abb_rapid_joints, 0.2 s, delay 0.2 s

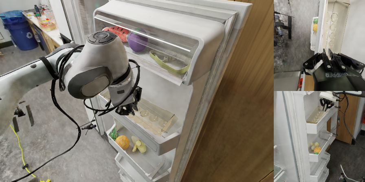R joints -14 15 8 -73 2 102 71, 690 -72 440, 25 5 -97, 95 21 25, 18. Camera 438 -421 915, 47 60 -65, 77 -64 -3
MoveAbsJ [-13.9,14.6,7.8,-72.6,2.0,102.1,71.2], vmax, fine, tool0;
g_MoveTo 18.1;

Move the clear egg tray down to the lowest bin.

MoveAbsJ [-13.4,18.6,7.4,-69.1,0.8,99.6,71.5], vmax, fine, tool0;
g_MoveTo 17.9;
